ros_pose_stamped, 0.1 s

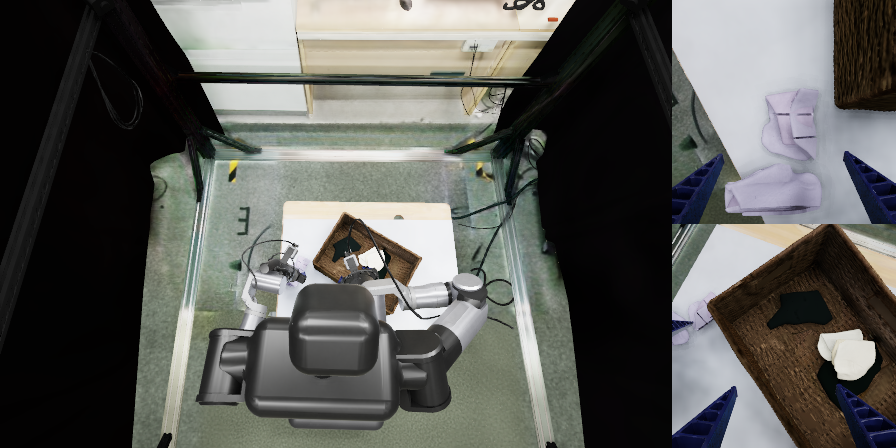R 271 -77 231, 50 22 -84, 41 -91 0, 84. L 317 169 81, 39 -20 -90, -45 -89 1, 103. Camera 69 -34 1432, 31 2 -95, 2 -100 -1
right_pose: {position: {x: 0.2715, y: -0.0769, z: 0.2312}, orientation: {x: -0.938, y: -0.201, z: -0.277, w: 0.059}}
right_gripper: {position: 0.0838}
left_pose: {position: {x: 0.3172, y: 0.1689, z: 0.0812}, orientation: {x: 0.948, y: -0.226, z: 0.219, w: 0.056}}
left_gripper: {position: 0.1034}

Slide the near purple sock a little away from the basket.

right_pose: {position: {x: 0.2713, y: -0.0768, z: 0.2310}, orientation: {x: -0.938, y: -0.201, z: -0.277, w: 0.059}}
right_gripper: {position: 0.0851}
left_pose: {position: {x: 0.3180, y: 0.1692, z: 0.0801}, orientation: {x: 0.948, y: -0.226, z: 0.219, w: 0.055}}
